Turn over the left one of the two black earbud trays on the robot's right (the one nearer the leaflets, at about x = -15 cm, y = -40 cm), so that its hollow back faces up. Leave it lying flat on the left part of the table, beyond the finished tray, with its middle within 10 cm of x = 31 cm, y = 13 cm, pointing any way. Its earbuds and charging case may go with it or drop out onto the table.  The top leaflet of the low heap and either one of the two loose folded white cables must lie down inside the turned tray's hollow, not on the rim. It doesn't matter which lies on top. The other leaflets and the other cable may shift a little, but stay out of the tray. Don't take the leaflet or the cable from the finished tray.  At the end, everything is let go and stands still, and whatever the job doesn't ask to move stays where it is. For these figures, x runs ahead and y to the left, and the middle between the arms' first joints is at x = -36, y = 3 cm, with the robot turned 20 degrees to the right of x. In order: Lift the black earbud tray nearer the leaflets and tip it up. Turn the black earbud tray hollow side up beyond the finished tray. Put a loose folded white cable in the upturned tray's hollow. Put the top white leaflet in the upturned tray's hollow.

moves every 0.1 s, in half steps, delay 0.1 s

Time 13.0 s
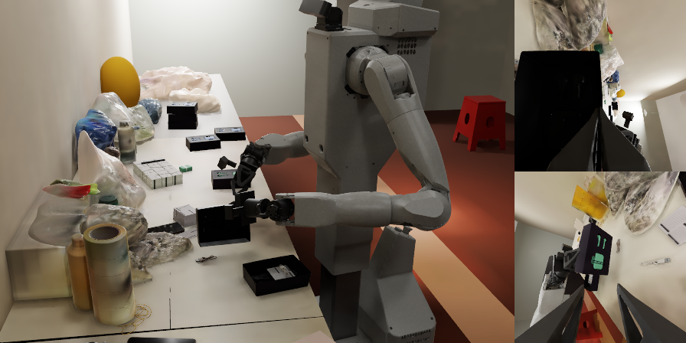C520 R485680701473535410467584543060e578672824 L476677659421524556493405530003e627665628

R488514537530488523515e430468573 L474492456462504492498
R483518542533488527505e427464572 L474498458462504490498
R479518540533490527500 L476498457462504492498e462460436
R480518536531490525500 L478500453462506492498e462454434
R487518533531488525500e438464549 L478502441460504493498
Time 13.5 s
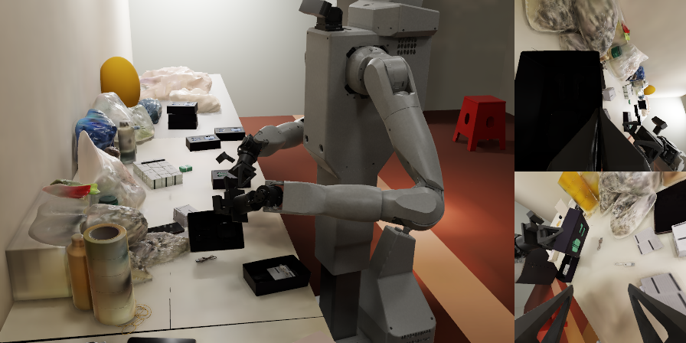C520 R482684710472553420447561559084e564665838 L470678650426547548488421560003e618659615

R487520533530488523500e432458550 L475502439460502493498
R478520538533488527500 L479508451462502492498e463462454
R472518537533490527500 L485516460464504492498e467460453
R477520532531490525500 L486512452464504492498
R486522527528488523500e442462528 L481510436460500493498
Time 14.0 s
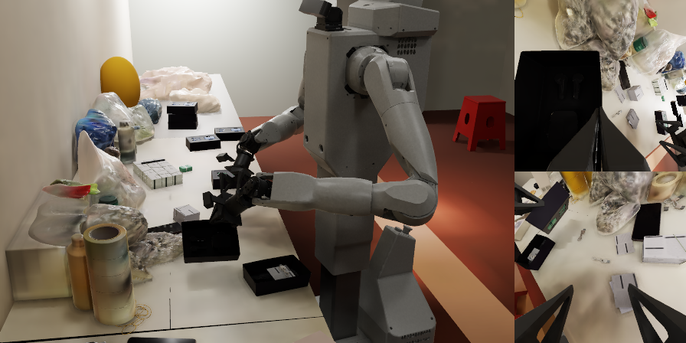C520 R478689718466567434431530566084e550657848 L466682639433567532485446583003e610651604

R485524529530488523500e438460529 L485518450462502492498
R474522535533490527500 L492528465464504490498e469468471
R465518532531492529500 L492530467464504490498e468466469
R478540524517494515500e466476514 L491528459460504491498
R486562527504498501500e477474518 L485518448459500495498
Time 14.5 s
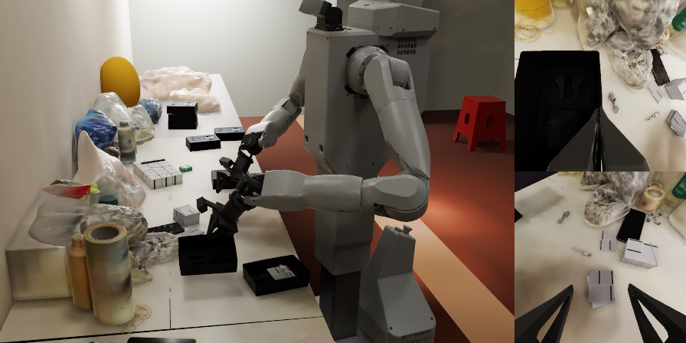C520 R474695723456573448422498562084e540651852 L465691630440580509485477596003e603645599

R482542527 L492540467469502495498
R487514517 L501564480479504494498e481492493
L505574491491502495498e487492494
R501496496 L501558492
Re486492502 L491518483
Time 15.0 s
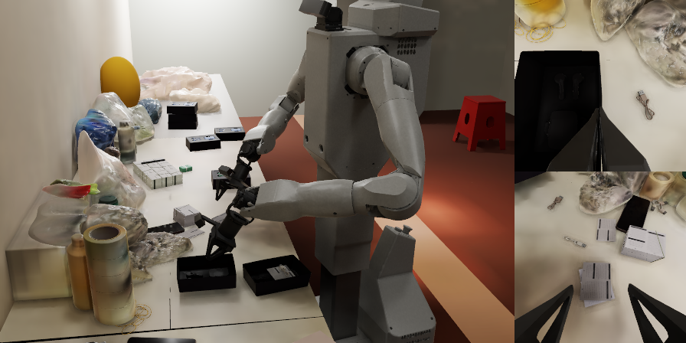C520 R473703727457575449422497562084e537648854 L465705623444583494486498599003e599644598

Re486492502 L492502491
L496496501
L498496500
R502504502
R502504502
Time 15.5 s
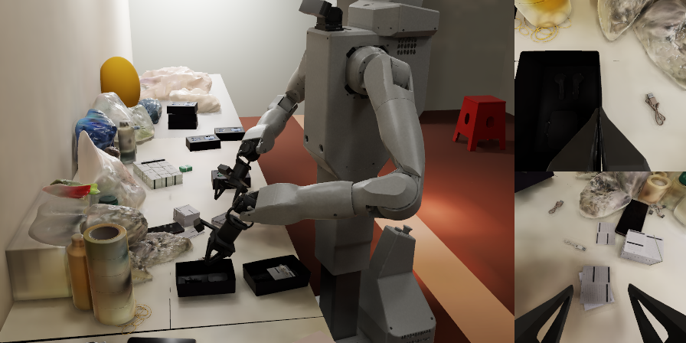C520 R472702726457574449422497562084e536647854 L465707621444582492485500599003e599644598

R502502500
hold
hold
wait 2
L498506500
L500512500
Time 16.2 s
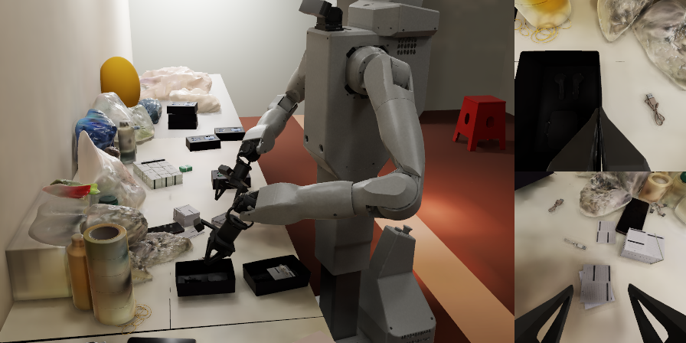C520 R473703727457574449422497562084e536647854 L464706621443582492485500599003e599644598

L500512500
L502514500
L500516502e493492493
L502514502e492490491
L499510496
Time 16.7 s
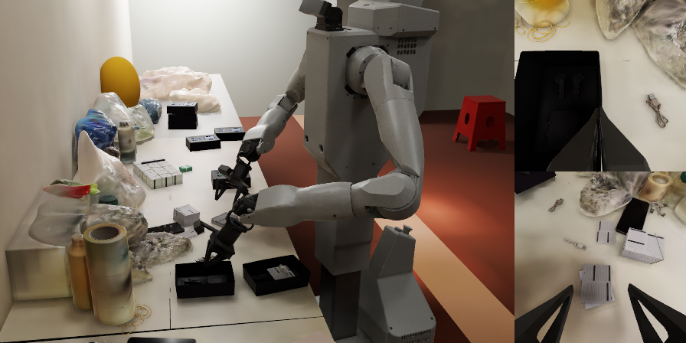C520 R473703727457574449422497562084e536647854 L464710622443582493486499599003e598644598

L496508489
L499510492
L502514498
L502516500
L502516502
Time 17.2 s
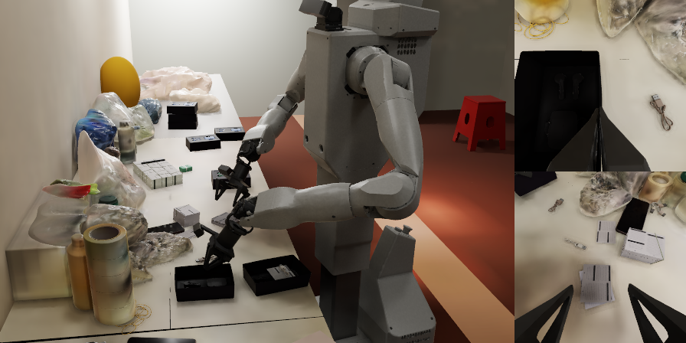C520 R473703727457574449422497562084e536647854 L464711621443582492486500599003e597644598

L504516499e493494495
L504520501e493494495
L500500500500500500498
L500500500
L503504504
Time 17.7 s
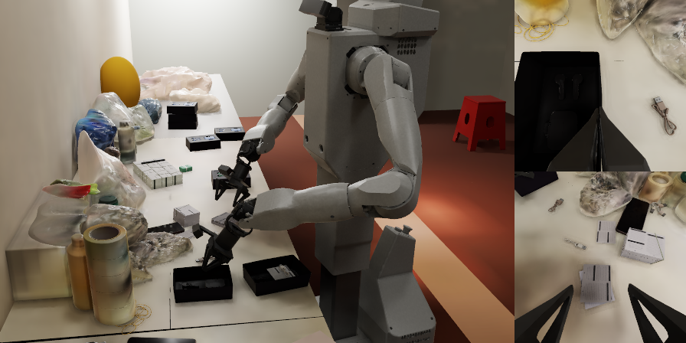C520 R473703727457574449422497562084e536647854 L463712621441581492486500599003e596643597

L504506501
L506508499500500498535
L504506499500500498535
L504506501502500498525
L504504499500500500506
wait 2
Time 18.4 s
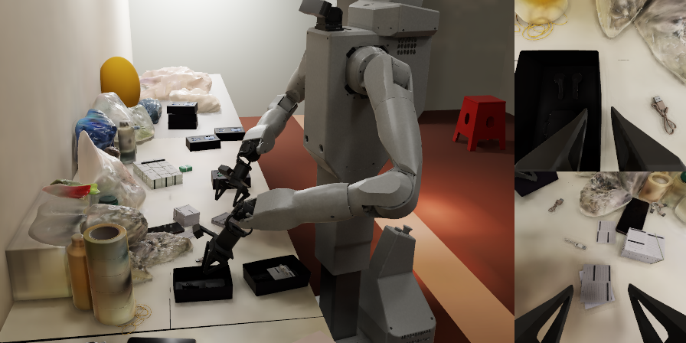C520 R473703727457574449422497562084e536647854 L463712621442581492486500599036e597643597

hold
L509472503
L517440503
L511420530500490502500
L504418546497480505500
L498452594499476508515
L500488640504476510515
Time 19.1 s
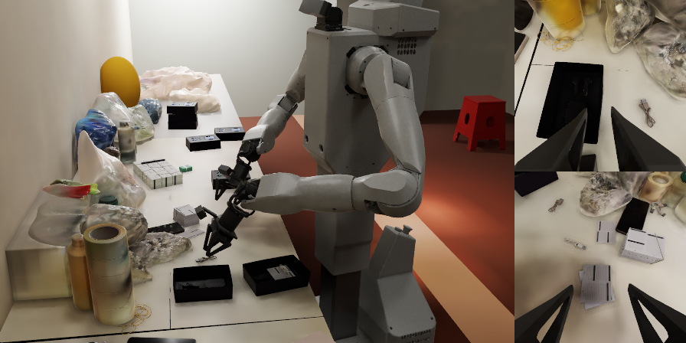C520 R473703727457574449422497562084e536647854 L464694626440578480472504596043e598645600

L512542636505472505508
L504536591505486503500e531646677
L506554578501474504500e552674773
L516586568500470502500e551648757
L521610572502470502500e547628748
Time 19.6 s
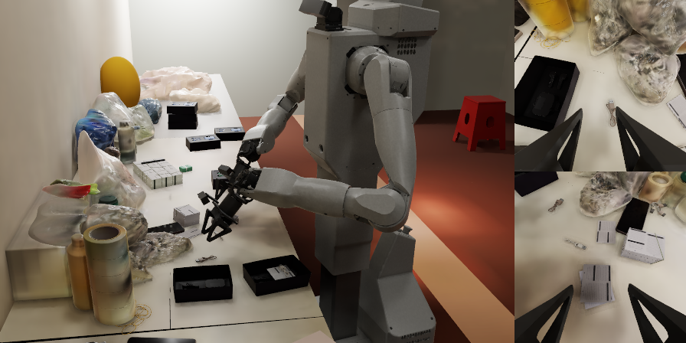C520 R473703727457574449422497562084e536647854 L462697643438574474462501593050e597664622

L521606563502474500500e544604720
L522596547504478497500e541580686
L522580535504484497500e534558650
L519562527504490497500e526538613
L514540522504496497500e516520566
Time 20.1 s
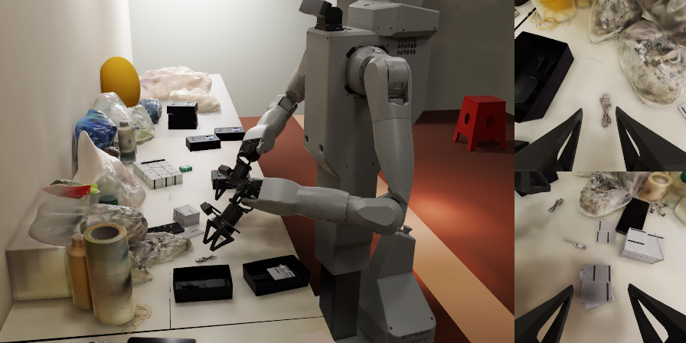C520 R473703727457574449422497562084e536647854 L464708649440573467453501588050e602676645

L507518517
hold
L496492489
L499496494
hold
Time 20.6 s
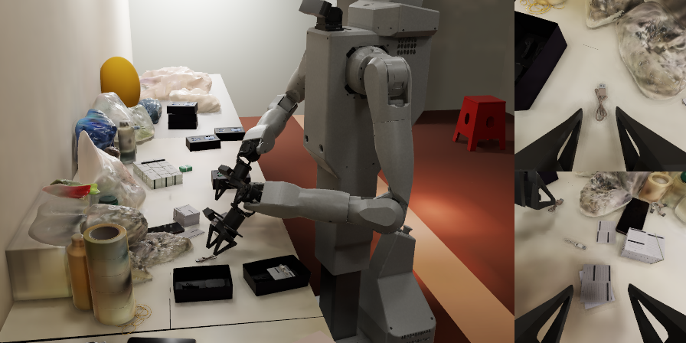C520 R473703727457574449422497562084e536647854 L465713652442575468452500588050e603679653

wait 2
L496504499
L491506495
L491504497e495506527
L489506498e494508536
L492510501
L495516517
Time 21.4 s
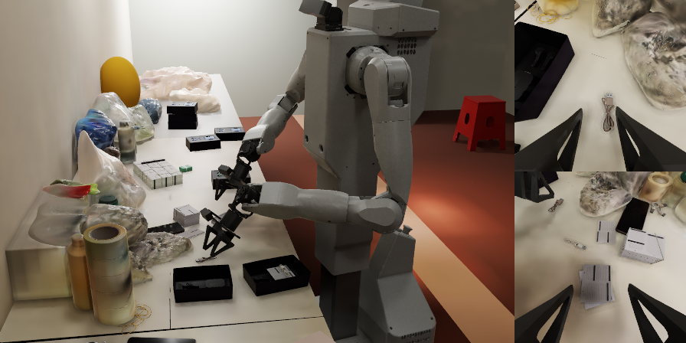C520 R473703727457574449422497562084e536647854 L463713649441574467452501588050e602679656

L497514505
L494512499e494506525
L494510499e495506531
L495510505
L496520515
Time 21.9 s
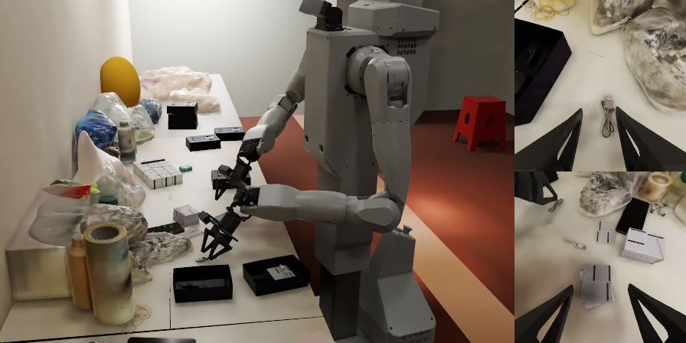C520 R473703727457574449422497562084e536647854 L461714649441574467452501588050e601680659

L499516506
L500512500e499504518
L500514502e500504522
L501518508
L502522512
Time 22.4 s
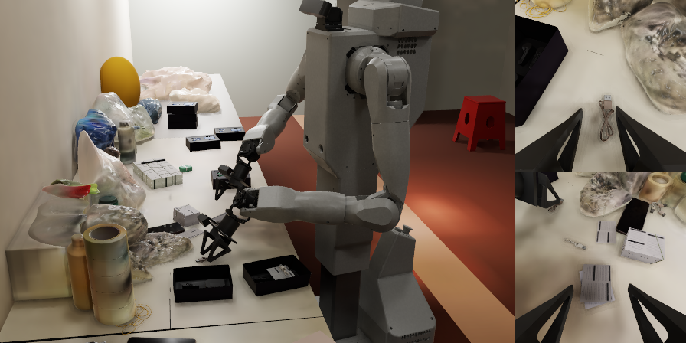C520 R473703727457574449422497562084e536647854 L461717648441574467452501588050e601681661

L503520506
L502518502
L501518504e501502518
L501522506e500504522
L505528507
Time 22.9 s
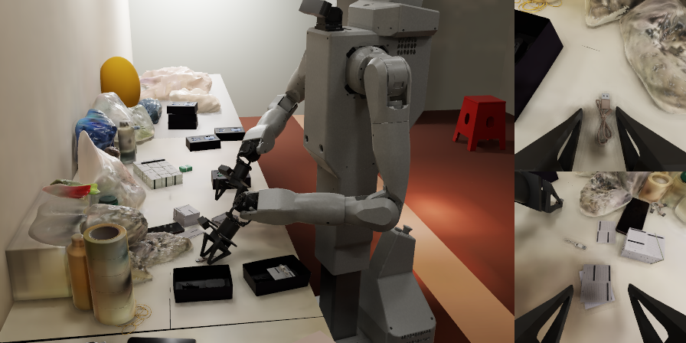C520 R473703727457574449422497562084e536647854 L460719648440573466452501588050e601681663

L508532509
L500500500500500500500
hold
L500504502
L500504502
L500502502
L503502504
L503502504502500500460
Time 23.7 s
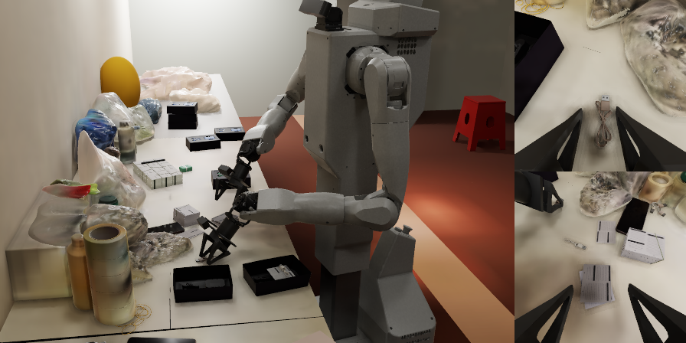C520 R473703727457574449422497562084e536647854 L460719649440573466451501587051e601681665

L500502502500500500460
L501502504502500500465
L500502502500500500482
L500502502500500500482
L500502500500500500482
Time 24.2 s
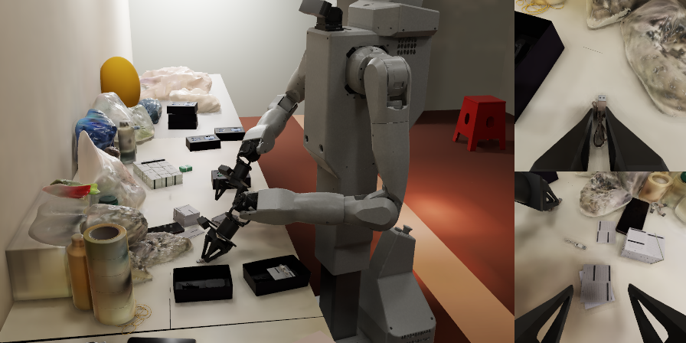C520 R473703727457574449422497562084e536647854 L460719648440573466451501587019e601681665

L500488502
L500474502
L502454498
L500438488e496502521
L496458490e496502521
L496486503
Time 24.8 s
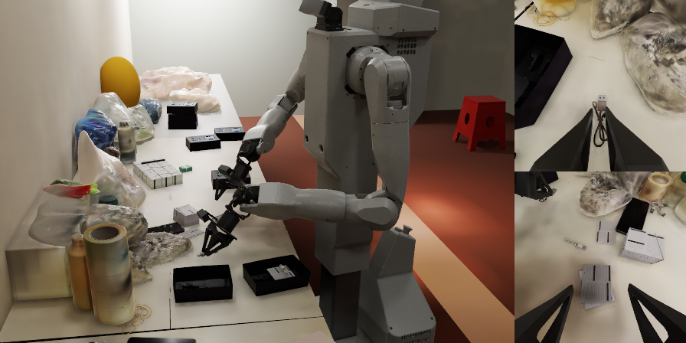C520 R473703727457574449422497562084e536647854 L461711646441573465451502587019e601681666

L500504512
L501502504
hold
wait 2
L498472490500504500490
L497446482500508500490
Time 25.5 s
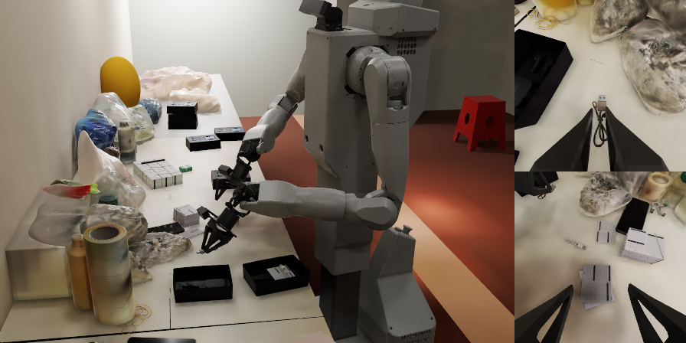C520 R473703727457574449422497562084e536647854 L461710647441573466452502588019e601681666

L494438465500520500490
L489444449500530500490
Re485490505 L492456430496534499490
Re483488505 L494466422493534497490e502444325
R494496503 L493472426495536497490e499422309
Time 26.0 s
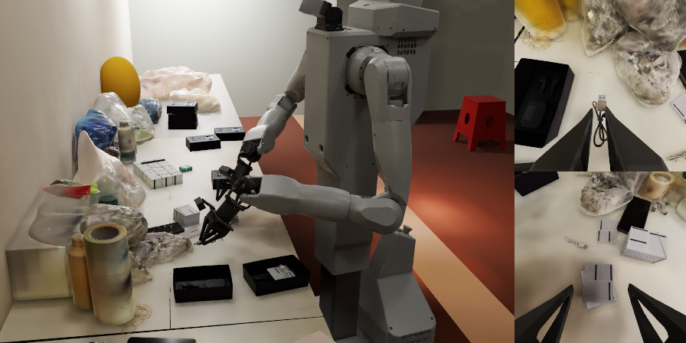C520 R474704726458575449421498562084e535647854 L459699641436574481471500596019e600677649

R492496503 L491476424497544494490e497400296
L489478404497548494490e494374282
L489478392497552494490e488352279
L491484376497556494490e486334279
Re484490503 L492488363497560492490e480324290
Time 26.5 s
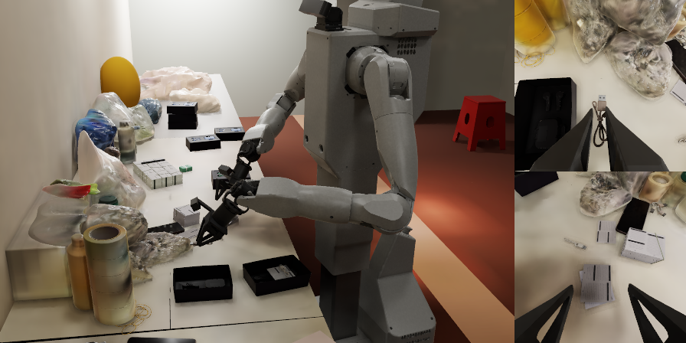C520 R473703727457574449422497562084e534646855 L457697635434575497494499600019e599665623

Re484490503 L495496355497564492490e475322309
R496496501 L497502344494566491490e469328335
R496496499 L497516334493562493490e464350366
R504502499 L498530336495558493490e458376400
R504502499 L502546358495542493490e464416435
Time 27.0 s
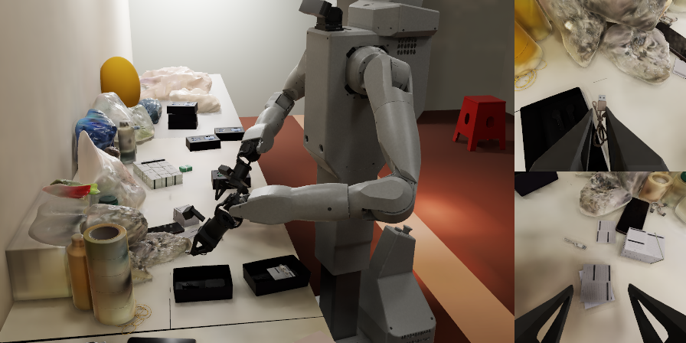C520 R473703727457574449422497562084e532645855 L454701621439577520529498596019e594646600

L504558382495528495490e470452467
L502546416493512497490e481480487
Re486490502 L497524462
Re486490502 L499510504
R494498501 L496512515
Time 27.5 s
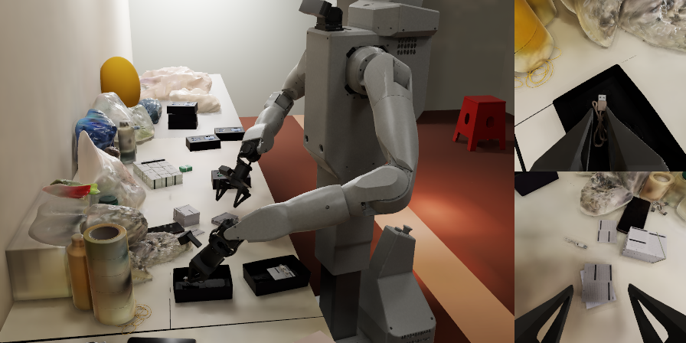C520 R474704727458575449421498562084e531644855 L454710604443579524540501592019e591638594

R496498501 L499508506500500500514
R504502499 L502504500500500500514
L502502498500500500513
hold
hold
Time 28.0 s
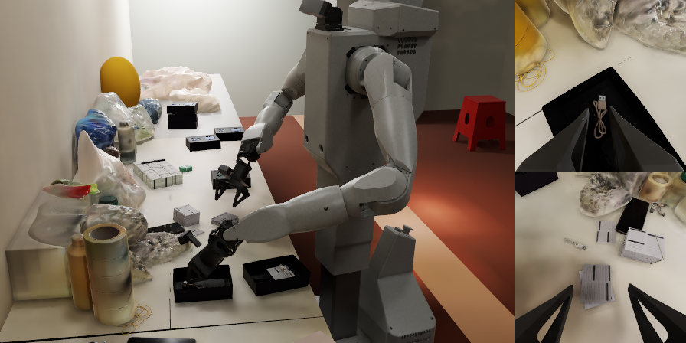C520 R473703727457574449422497562084e531643856 L454711606443579525540500592032e591639595

hold
hold
L510464498501490506500
L518428499502480512500
L552412507503476516500
L581422498500472514500
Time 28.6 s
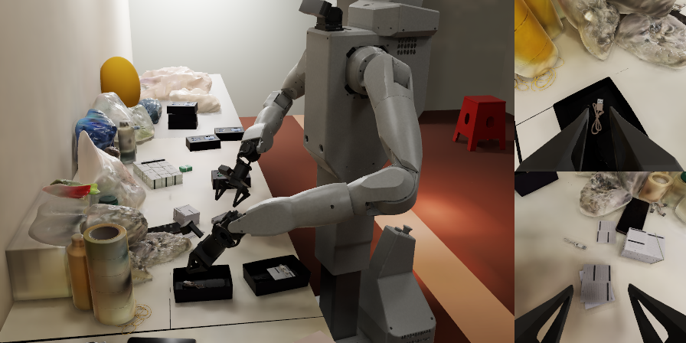C520 R473703727457574449422497562084e531644855 L455700607436574521532501595032e596638594

R500520486 L610440503502470514500e635464481
R501538471500502500500 L613456509502472512500e629460486
R502530475 L603460510502476512500e615458486
R505532481 L599462509502476512500e609450487
R501520494 L597466508502476512500e601444486
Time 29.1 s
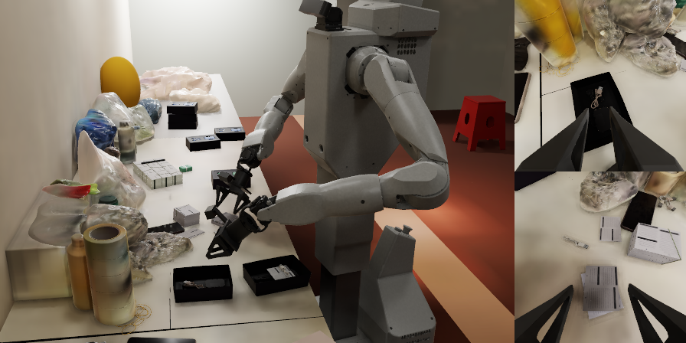C520 R474709723457575449422498563084e531648852 L469689606427567509514502599032e616633591

R495534497502504502500 L596472506502476512500e595436485
R499524494 L595476510502478510500e587430485
R505516491 L595480510502478510500e578426484
R503508495 L595482510502480510500e570418482
R500510500 L590486507502480510500e561412479
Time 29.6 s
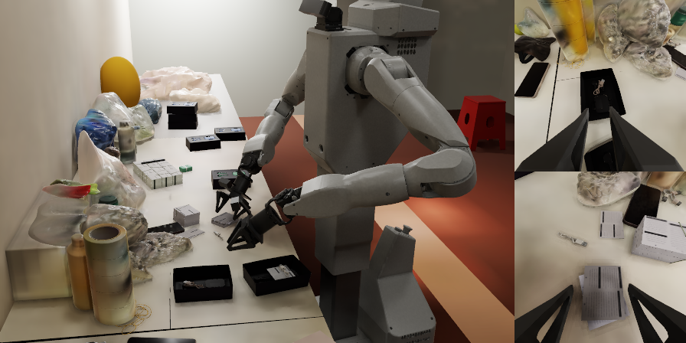C520 R473714722455575451423497564084e532650850 L484683606420560498500502600032e631623588

R500508498 L591488509502480510500e551406477
R500506500 L572492508501484506500e535422482
R502506498 L570492508501486506500e527418479
R502506498 L558496508501488504500e515430481
R504510497 L560498506501488504500e506422479
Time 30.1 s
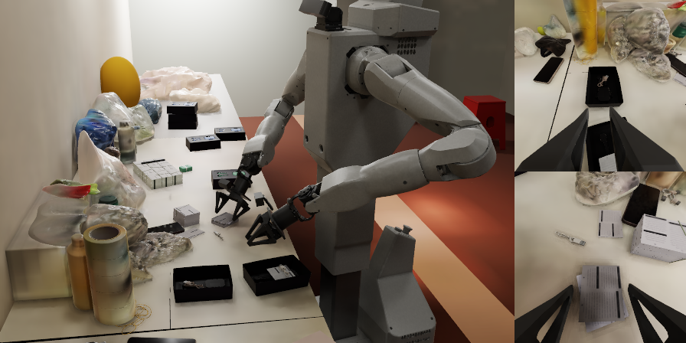C520 R472715723455574451424496564084e532650850 L497680606417554488487501599032e639608585

R504508497 L548500506500492502500
R504504497 L527502503
L509502503
L498496500
hold
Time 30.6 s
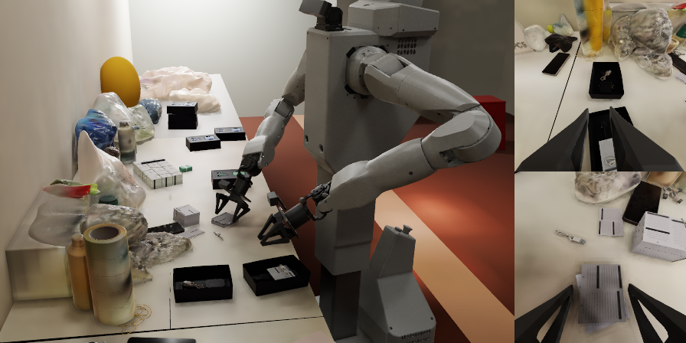C520 R473716723455574451423496564084e533651849 L505680607417554485482501598032e639597582

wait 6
R502502502
R503502504
R506502501
R510502496
R513502494
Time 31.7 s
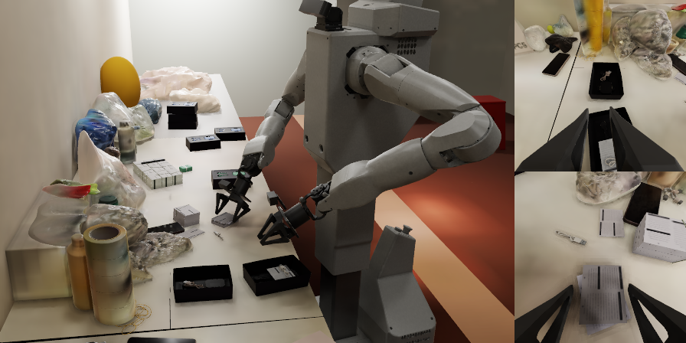C520 R473716723455574451423496564084e533651849 L505680607417553484482501598032e639597582

R515502491
R513502492
R513500492
R510500496
R506502499
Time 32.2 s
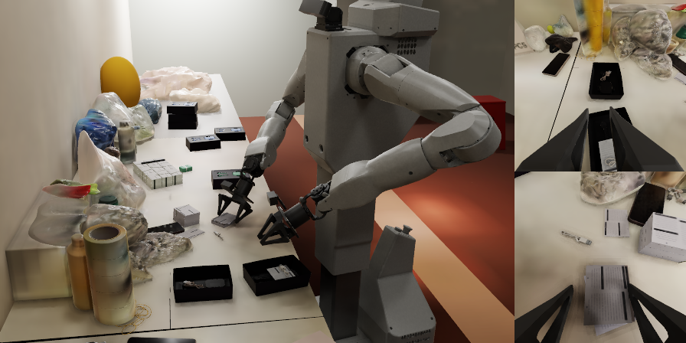C520 R475716720455574450423496564084e534652848 L505680607417553484482501598032e639597582

R502502502
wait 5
R502504502
R502504502
R502502500500500498474
R502502500500500498474
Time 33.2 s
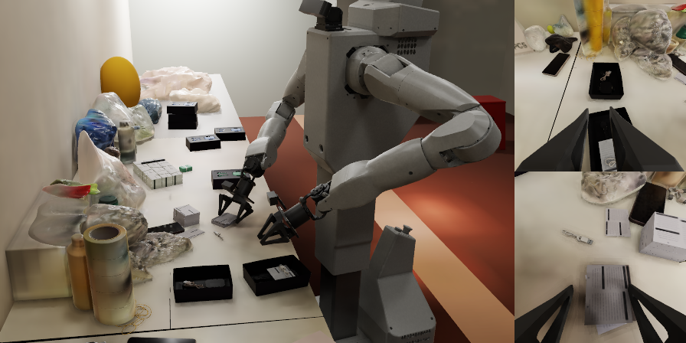C520 R475716720455574451423496564078e534652848 L505680607417553484482501598032e639597582

R502502500500500498486
hold
hold
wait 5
R500494500
R500488500
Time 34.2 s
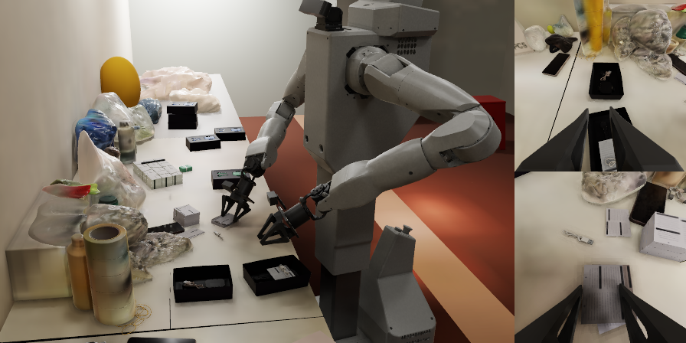C520 R476716720455574450423496564056e534652848 L505680607417553484482501598032e639597582

R500490500500498500528
R500496500500498502528
R498496500500500502516
R496496501
R498496500
